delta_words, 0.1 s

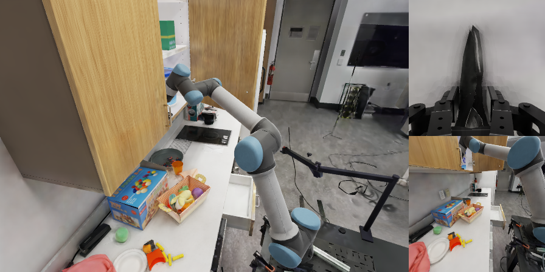R -265 435 1034, -58 79 21, 34 0 94, 29. Camera 1168, 0 49 87, 100 0 0

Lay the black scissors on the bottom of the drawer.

R right 2 up 7 close 29
